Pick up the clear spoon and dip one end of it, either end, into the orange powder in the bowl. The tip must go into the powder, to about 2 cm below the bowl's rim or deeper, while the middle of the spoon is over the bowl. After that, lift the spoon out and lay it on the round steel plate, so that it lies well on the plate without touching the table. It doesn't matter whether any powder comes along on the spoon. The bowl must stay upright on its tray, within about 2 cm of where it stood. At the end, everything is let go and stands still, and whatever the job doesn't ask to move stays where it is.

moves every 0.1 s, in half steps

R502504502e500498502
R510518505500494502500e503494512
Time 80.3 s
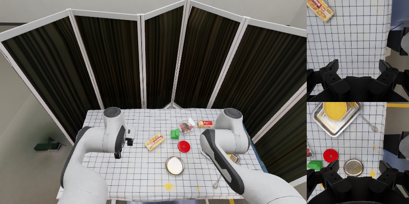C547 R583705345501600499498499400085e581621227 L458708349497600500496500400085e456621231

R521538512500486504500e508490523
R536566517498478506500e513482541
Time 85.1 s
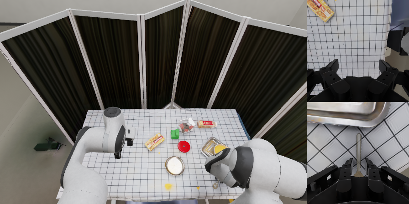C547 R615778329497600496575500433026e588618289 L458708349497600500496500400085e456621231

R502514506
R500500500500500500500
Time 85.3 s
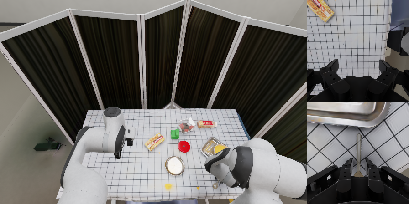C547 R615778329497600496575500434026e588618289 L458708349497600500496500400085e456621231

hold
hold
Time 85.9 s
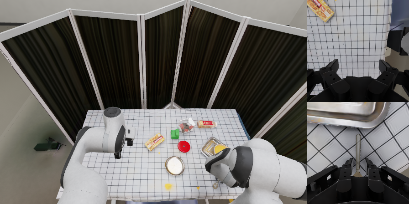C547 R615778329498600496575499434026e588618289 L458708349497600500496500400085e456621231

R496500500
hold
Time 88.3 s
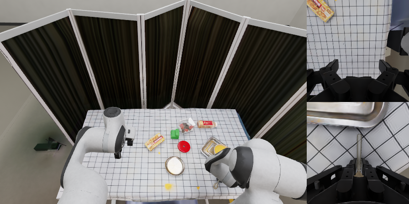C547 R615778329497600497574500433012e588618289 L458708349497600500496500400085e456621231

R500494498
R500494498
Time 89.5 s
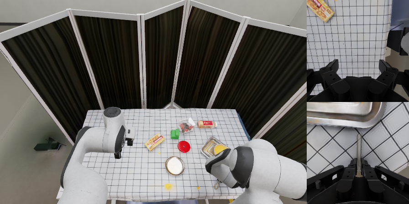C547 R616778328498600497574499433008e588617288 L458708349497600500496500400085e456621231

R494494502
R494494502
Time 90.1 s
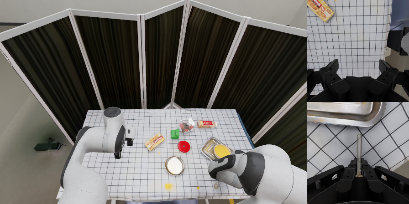C547 R615773328497600493574497433008e591615278 L458708349497600500496500400085e456621231

R505384536482502524493
R519382555478502530493
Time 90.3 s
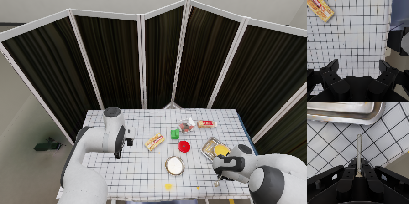C547 R613765330489599488573499432008e594614267 L458708349497600500496500400085e456621231

R532402568472500530493
R537424579466498531493
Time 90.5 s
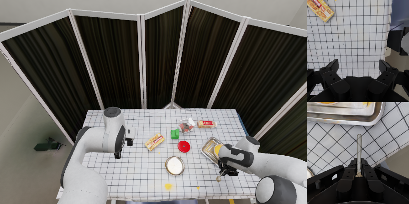C547 R614755333479596483572503431008e595614264 L458708349497600500496500400085e456621231

R540452591462496529493
R546474599458494526493
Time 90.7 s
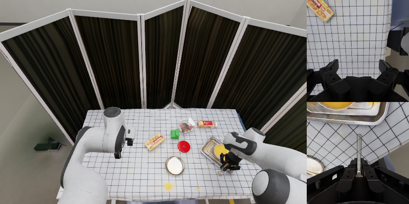C547 R614748338469592476571506430008e594614270 L458708349497600500496500400085e456621231

R545502579465492515493
R549518582465490515493
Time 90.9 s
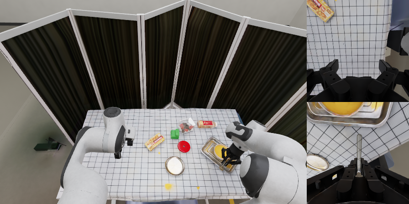C547 R617746344464588469571504430008e591616282 L458708349497600500496500400085e456621231

R543524585465492519493
R534522571471494516493
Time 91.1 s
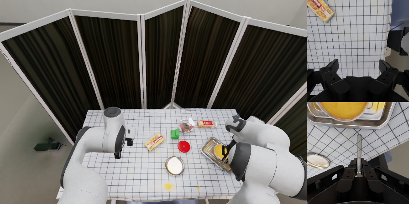C547 R618745347461584463571502430008e589618291 L458708349497600500496500400085e456621231

R536524575473494516493
R530526570477494518493
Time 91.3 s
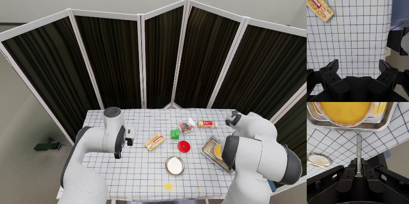C547 R620745352458579456572499430008e587624303 L458708349497600500496500400085e456621231

R525524566480496520493
R523526560483496517493
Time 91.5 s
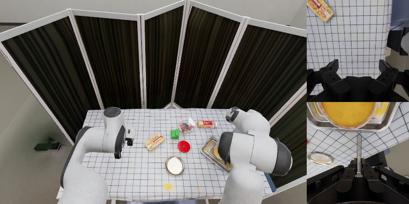C547 R621744355456576453572499430008e587627309 L458708349497600500496500400085e456621231

R521528555489496515493
R516530547493496513493
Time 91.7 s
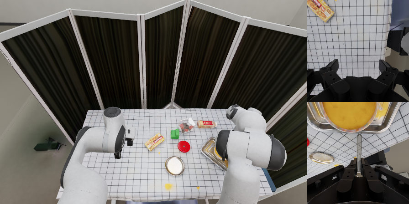C547 R623744358453573450572498430008e588632314 L458708349497600500496500400085e456621231

R512530543495496510493
R507530540497496510493
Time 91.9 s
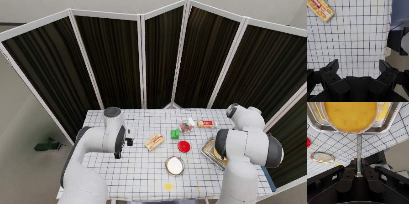C547 R624744360453572449572497430008e589634316 L458708349497600500496500400085e456621231

R507530538499496510493
R507530536499496510493
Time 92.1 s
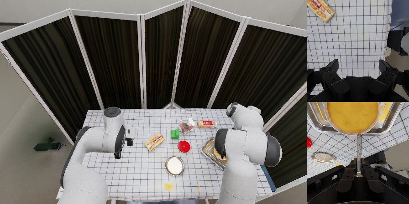C547 R624744362453571448572497431008e589635318 L458708349497600500496500400085e456621231

R507532534499498508493
R504532528499498508493
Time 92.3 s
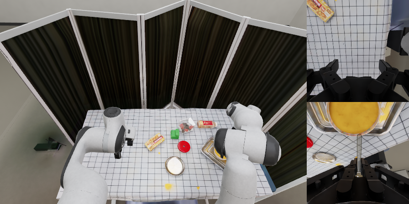C547 R625744363452571448572497431008e590636319 L458708349497600500496500400085e456621231

R502532522499498508493
R499532518499498508493
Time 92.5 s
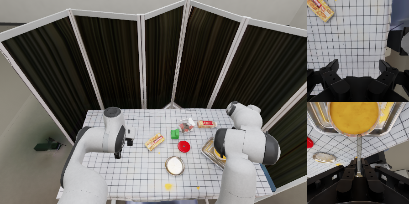C547 R625744363452570447572497431008e590637320 L458708349497600500496500400085e456621231

R499532516501498508493
R499532516501498508493
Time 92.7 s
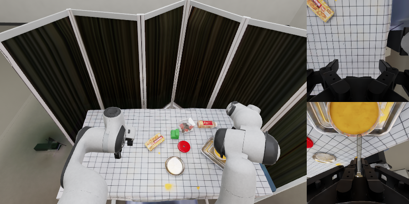C547 R625744364452570447572497431008e590637320 L458708349497600500496500400085e456621231

R499532516501498508493
R501530514500498506493
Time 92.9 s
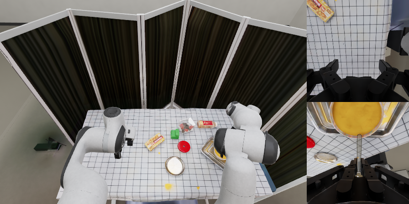C547 R625745365451570448572499431008e591638321 L458708349497600500496500400085e456621231

R503524508
R502514504
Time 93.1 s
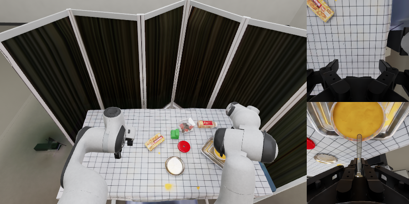C547 R625747365450569448572500431008e591640322 L458708349497600500496500400085e456621231

hold
R498494500
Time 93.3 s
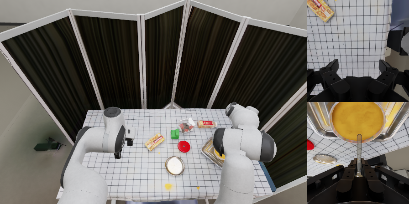C547 R625749366451569447573499432008e592641324 L458708349497600500496500400085e456621231

R498490500
R498492498
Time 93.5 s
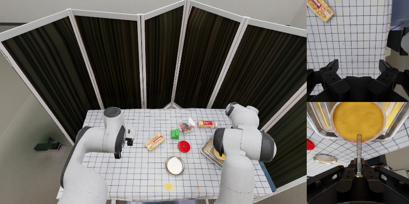C547 R625749366451569447573500432008e592642324 L458708349497600500496500400085e456621231

R498492496
R498494496
R498494496
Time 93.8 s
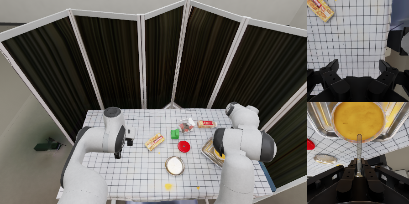C547 R625748366451569447573500432008e592641324 L458708349497600500496500400085e456621231

R498496494
R498498494
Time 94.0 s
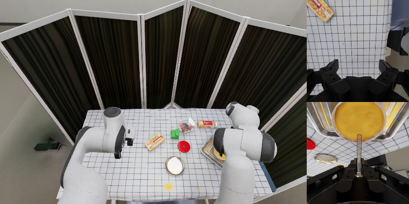C547 R625748366451569447573500432008e592641323 L458708349497600500496500400085e456621231

R497500492
R498502494
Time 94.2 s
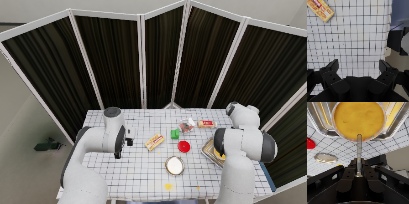C547 R625748366450569447573500432008e592641323 L458708349497600500496500400085e456621231

R500502496
hold
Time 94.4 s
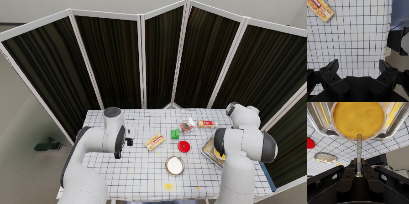C547 R625748365450569447573500431008e592641323 L458708349497600500496500400085e456621231

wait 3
R502520506
R505538508
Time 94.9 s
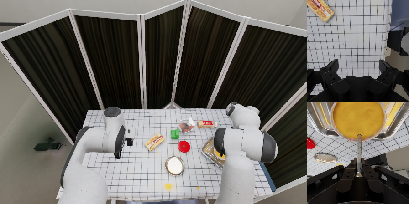C547 R625748365450569448573500431008e592641323 L458708349497600500496500400085e456621231

R505552512
R505560514498498498493
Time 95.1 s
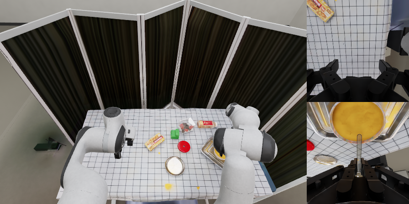C547 R625749365451570448573500431008e592641323 L458708349497600500496500400085e456621231

R505558516
R507554515
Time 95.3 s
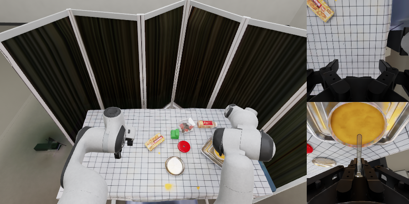C547 R625753365451570447573499432008e591642324 L458708349497600500496500400085e456621231

R510548519
R512540521
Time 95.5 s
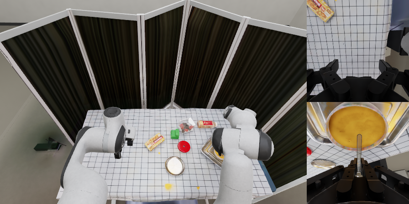C547 R625756365452569447573498432008e592644326 L458708349497600500496500400085e456621231

R512532521
R510530521
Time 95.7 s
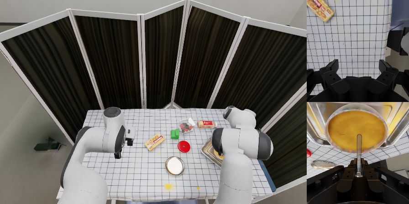C547 R626757366452569446573498431008e592645326 L458708349497600500496500400085e456621231

R510530521
R510532523
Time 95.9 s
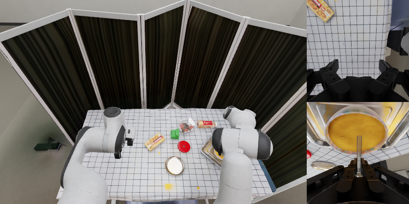C547 R626758366452569447573498431008e592646327 L458708349497600500496500400085e456621231

R510532521
R510530519
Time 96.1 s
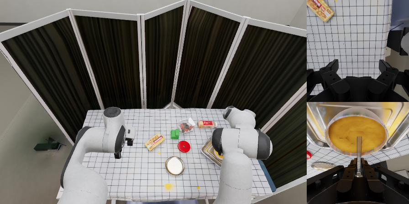C547 R626759366451569447573498431008e592646327 L458708349497600500496500400085e456621231

R507526517
R507524517
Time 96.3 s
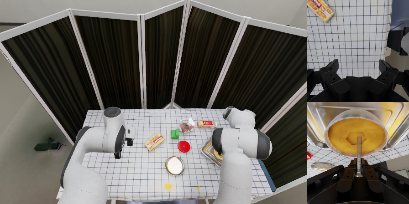C547 R626759367451569447573498431008e593647328 L458708349497600500496500400085e456621231

R507522517
R507520515
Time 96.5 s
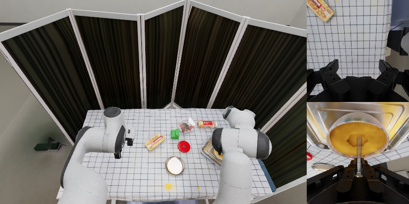C547 R627760368451569447573498431008e593648328 L458708349497600500496500400085e456621231

R505516510
R502510504
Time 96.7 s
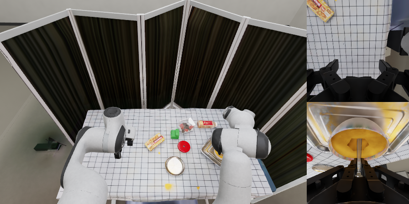C547 R627762369451570447573499432008e594649329 L458708349497600500496500400085e456621231

R498504498
R498496498
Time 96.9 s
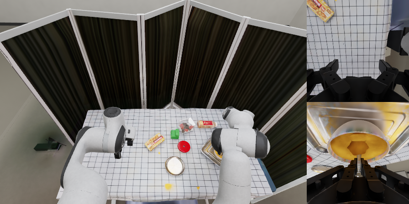C547 R627763369452569447573499432008e594650330 L458708349497600500496500400085e456621231

R498492498
R498492498
R498492498
R498492498
R493476493
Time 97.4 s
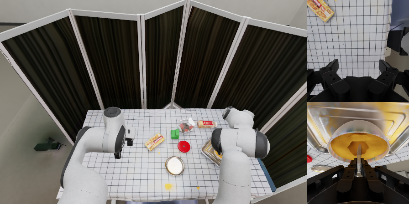C547 R627763369451569446573499432008e594650330 L458708349497600500496500400085e456621231

R489458489
R485438483
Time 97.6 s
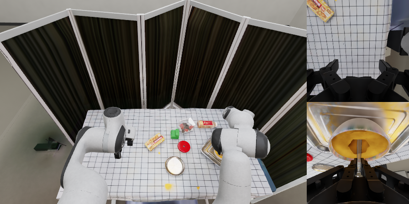C547 R627761369451569447573500432008e594649329 L458708349497600500496500400085e456621231

R480420478
R457422469503496494493
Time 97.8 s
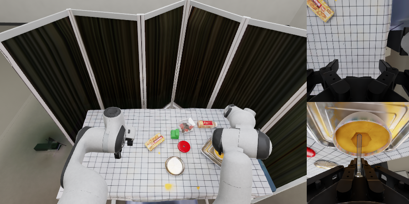C547 R626756369450569447573502432008e593647328 L458708349497600500496500400085e456621231

R436430459505494490493
R428446458505494490493
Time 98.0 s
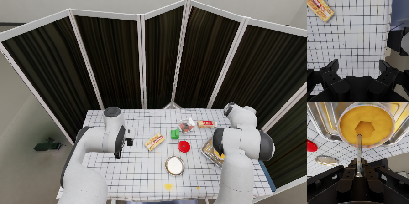C547 R622751369451570448574503433008e591642324 L458708349497600500496500400085e456621231

R416468457511490485493
R412484457517486483493
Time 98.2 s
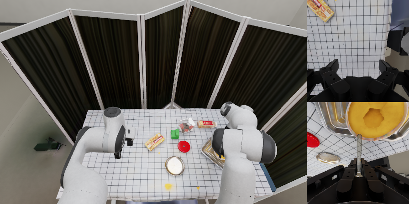C547 R616749368453572449576503435008e588637320 L458708349497600500496500400085e456621231

R406494456520484480493
R426496458517488485493
